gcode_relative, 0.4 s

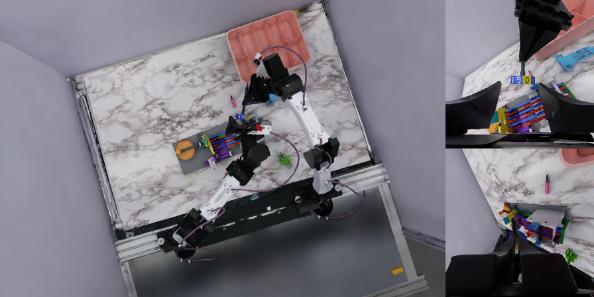R 440 -102 201, 20 64 -74, -17 -72 -67, 6. L 374 -68 197, 95 -19 -23, -28 -86 -42, 81. Camera 228 49 1462, 5 -1 -100, -29 -96 0

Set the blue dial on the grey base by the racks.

T1 G91 G1 X0.0 Y0.0 Z0.0 A0.0 B0.0 C0.0 S0.0
T2 G91 G1 X2.1 Y-0.5 Z-0.4 A0.0 B0.0 C0.0 S81.6
